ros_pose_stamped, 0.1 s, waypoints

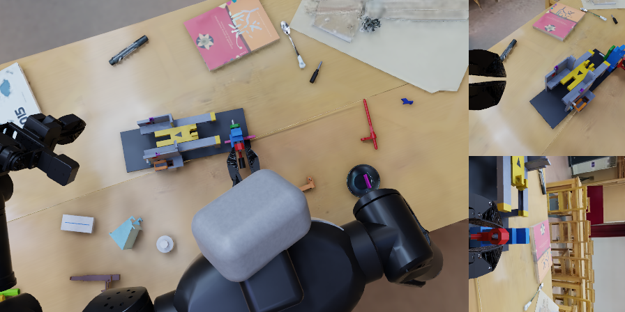R 306 -71 88, 95 -15 -26, -16 -99 -1, 24. L 462 265 256, 22 -45 -87, -55 68 -49, 3. Camera 96 24 1403, 15 -6 -99, -35 -94 0
right_pose: {position: {x: 0.3063, y: -0.0712, z: 0.0880}, orientation: {x: 0.792, y: -0.067, z: 0.606, w: 0.046}}
right_gripper: {position: 0.0238}
left_pose: {position: {x: 0.4618, y: 0.2653, z: 0.2559}, orientation: {x: -0.310, y: 0.916, z: -0.255, w: 0.032}}
left_gripper: {position: 0.0031}

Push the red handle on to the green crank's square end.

right_pose: {position: {x: 0.3096, y: -0.0723, z: 0.0884}, orientation: {x: 0.791, y: -0.066, z: 0.606, w: 0.047}}
right_gripper: {position: 0.0000}
left_pose: {position: {x: 0.4622, y: 0.2652, z: 0.2562}, orientation: {x: -0.308, y: 0.916, z: -0.253, w: 0.032}}
left_gripper: {position: 0.0020}
